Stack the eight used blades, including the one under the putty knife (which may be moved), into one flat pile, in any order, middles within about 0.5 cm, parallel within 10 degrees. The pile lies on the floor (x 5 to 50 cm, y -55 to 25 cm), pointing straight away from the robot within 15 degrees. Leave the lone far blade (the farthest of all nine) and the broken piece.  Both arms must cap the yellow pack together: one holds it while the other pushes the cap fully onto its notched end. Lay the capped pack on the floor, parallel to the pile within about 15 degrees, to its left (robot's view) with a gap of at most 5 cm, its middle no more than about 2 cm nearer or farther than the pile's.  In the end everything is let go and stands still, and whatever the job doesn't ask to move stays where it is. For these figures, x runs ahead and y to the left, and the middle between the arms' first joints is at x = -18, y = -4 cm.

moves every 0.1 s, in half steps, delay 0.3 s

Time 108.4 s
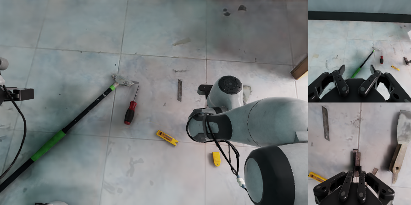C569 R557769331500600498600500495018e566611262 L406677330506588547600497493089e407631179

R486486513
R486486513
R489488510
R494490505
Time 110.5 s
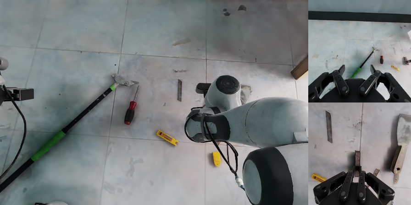C569 R555768333500600500600500494018e565611261 L406677330506588547600497493089e407631179

R503500501
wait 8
R501500502500498500513
R501500502500498500513
R501500502500498500513
hold
hold
hold
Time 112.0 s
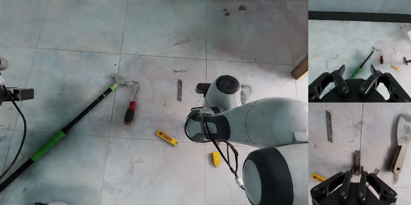C569 R555768332500600500600500494030e565611261 L406677330506588547600497493089e407631179

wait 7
R504486498500502500500
R506470495500506500500
R521466479500516500500
R534466464500528500500
R547478442501540502500
R555490425501548502500
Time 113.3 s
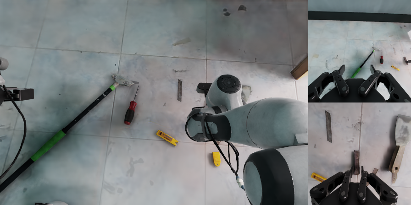C569 R556766332500600500600499494031e565610260 L406677330506588547600497493089e407631179

R543496433503540501500
R536508441503538501500
R527516454505534502500
R521522461505532502500
